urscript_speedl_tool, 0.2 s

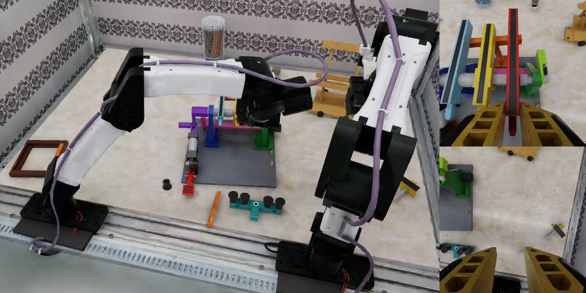R 301 507 615, 2 91 41, 100 0 -5, 29. L 85 602 723, 1 71 71, 100 6 -7, 14. Camera 755, 0 70 71, 100 1 0

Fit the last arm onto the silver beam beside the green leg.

speedl(in_tool([0.000, 0.000, 0.000, 0.00, 0.00, 0.00]), a=5) # right
rq_move(175) # right
speedl(in_tool([-0.004, -0.001, 0.004, -0.03, 0.01, -0.03]), a=5) # left
rq_move(255) # left
